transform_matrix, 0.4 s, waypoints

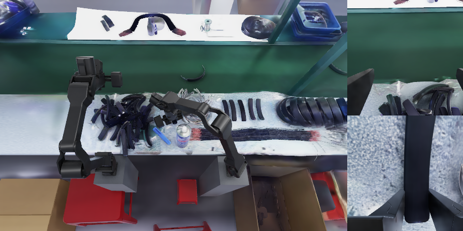R 261 -8 17, 11 -13 -99, 39 -91 16, 21. L 355 308 279, 78 1 -63, 1 -100 -1, 86. Camera -190 6 963, 46 -1 -89, 1 -100 2
right matrix: 0.917 0.385 0.107 0.261 0.397 -0.908 -0.133 -0.008 0.046 0.165 -0.985 0.017; gripper: 0.021
left matrix: 0.629 0.006 0.777 0.355 -0.001 -1.000 0.009 0.308 0.777 -0.006 -0.629 0.279; gripper: 0.086

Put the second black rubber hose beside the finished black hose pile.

right matrix: 0.917 0.385 0.107 0.260 0.397 -0.908 -0.133 -0.006 0.046 0.165 -0.985 0.035; gripper: 0.016
left matrix: 0.628 0.005 0.778 0.355 -0.002 -1.000 0.008 0.308 0.778 -0.007 -0.628 0.279
